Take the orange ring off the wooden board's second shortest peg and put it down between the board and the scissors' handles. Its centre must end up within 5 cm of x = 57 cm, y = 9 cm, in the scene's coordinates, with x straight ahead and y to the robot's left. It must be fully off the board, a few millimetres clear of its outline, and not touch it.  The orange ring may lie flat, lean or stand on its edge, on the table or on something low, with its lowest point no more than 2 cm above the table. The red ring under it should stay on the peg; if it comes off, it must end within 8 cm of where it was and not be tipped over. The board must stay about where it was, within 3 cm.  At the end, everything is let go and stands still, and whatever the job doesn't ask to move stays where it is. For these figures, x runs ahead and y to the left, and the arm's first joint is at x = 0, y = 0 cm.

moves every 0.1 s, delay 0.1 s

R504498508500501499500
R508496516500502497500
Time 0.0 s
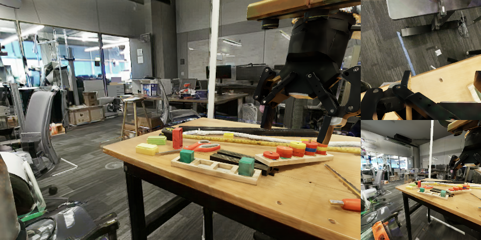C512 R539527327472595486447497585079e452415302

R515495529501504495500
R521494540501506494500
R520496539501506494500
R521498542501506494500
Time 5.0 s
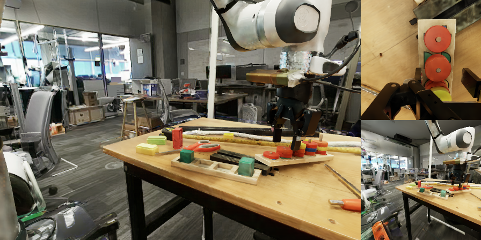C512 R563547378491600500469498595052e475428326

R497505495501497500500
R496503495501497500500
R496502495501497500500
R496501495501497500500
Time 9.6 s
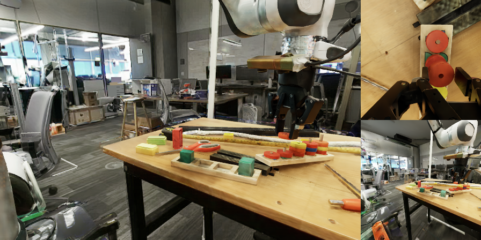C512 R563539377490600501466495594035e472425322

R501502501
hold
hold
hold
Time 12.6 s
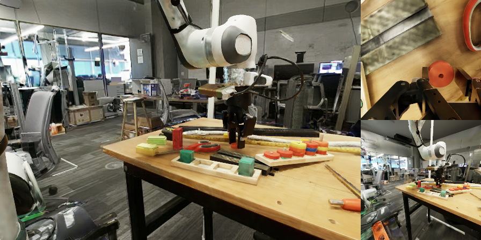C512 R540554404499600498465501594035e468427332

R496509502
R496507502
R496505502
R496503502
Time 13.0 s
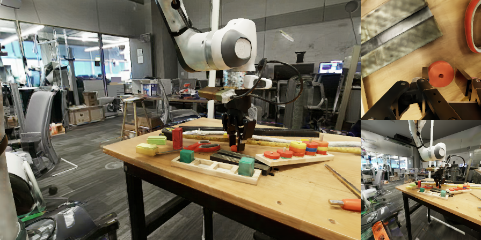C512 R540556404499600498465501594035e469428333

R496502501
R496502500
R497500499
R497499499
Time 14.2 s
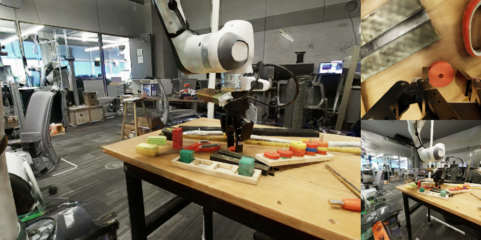C512 R539557404500600501466499594038e468428333

R501498500499499500509
R500497500
R500495500
R500486500
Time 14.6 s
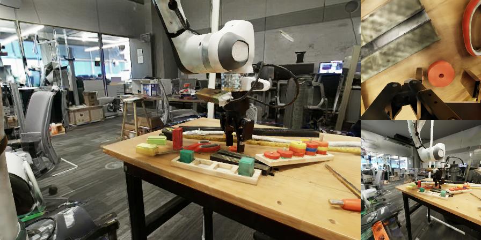C512 R539557404500600501466499594050e468427332

R501478500
R500465499
R500454499
R501451499
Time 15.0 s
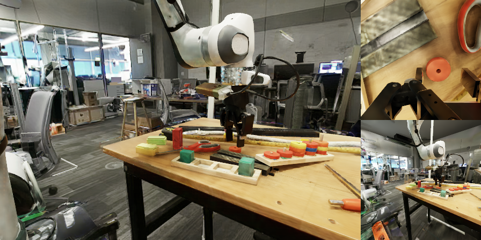C512 R538552404500600501466499594050e466426330

R502453499
R502463499
R502473499
R503485499
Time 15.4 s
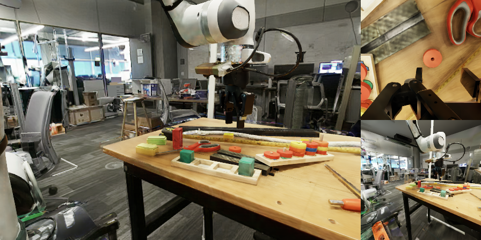C512 R538538404500600502466498594050e462422326

R504493499
R504498499
R504499500
R504499500
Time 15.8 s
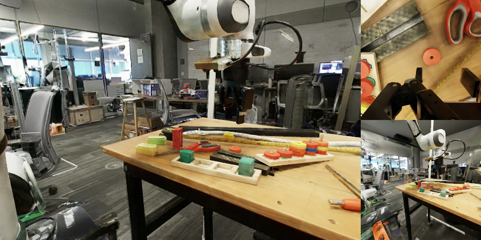C512 R538536404500600502466498594050e461422324

R505499500
R505500501
R504501501
R503502501
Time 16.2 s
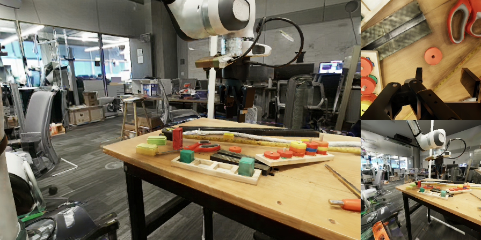C512 R538535404500600500465500594050e461422325

R502503501
R501502501
hold
hold
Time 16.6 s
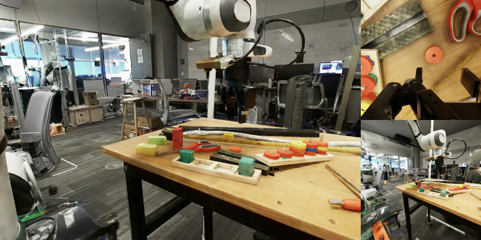C512 R539536404500600500465500594050e462422325

hold
hold
hold
hold
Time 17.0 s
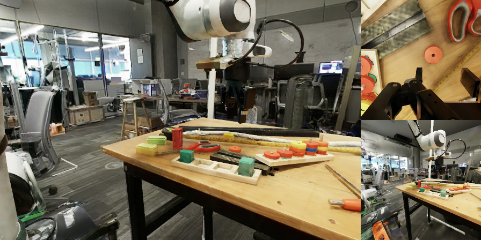C512 R539536404500600500465500594050e462422326

hold
hold
hold
hold
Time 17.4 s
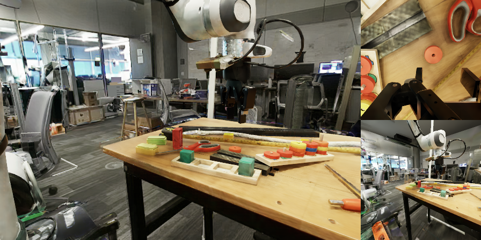C512 R539536404500600500465500594050e462422326

hold
hold
hold
hold
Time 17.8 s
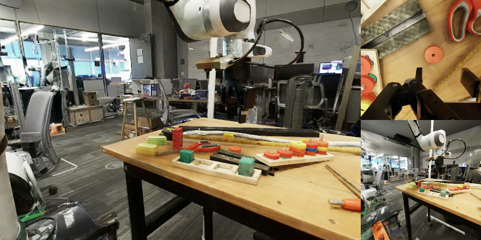C512 R539536404500600500465500594050e462422326

hold
hold
hold
hold
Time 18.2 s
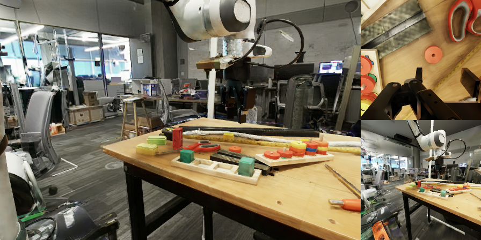C512 R539536404500600500465500594050e462422326

done
